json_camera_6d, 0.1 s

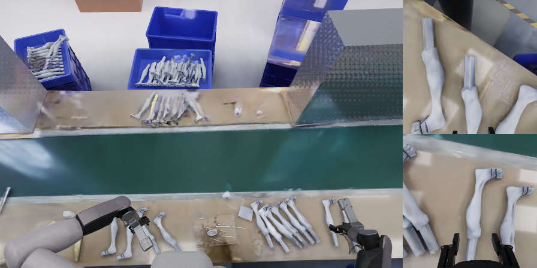R 639 428 1145, 9 16 98, 98 -18 -6, 51. L -281 444 1164, 8 57 81, -81 52 -29, 50. Camera 1309, 1 -49 -87
{"right": {"position": [0.639, 0.428, 1.145], "rotation": [-0.171, -0.971, 0.169, 0.981, -0.183, -0.058], "gripper": 0.051}, "left": {"position": [-0.281, 0.444, 1.164], "rotation": [0.587, 0.634, -0.503, -0.806, 0.517, -0.288], "gripper": 0.050}}

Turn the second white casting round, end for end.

{"right": {"position": [0.639, 0.428, 1.145], "rotation": [-0.171, -0.971, 0.168, 0.981, -0.183, -0.058], "gripper": 0.051}, "left": {"position": [-0.279, 0.469, 1.189], "rotation": [0.588, 0.628, -0.510, -0.805, 0.514, -0.297], "gripper": 0.051}}
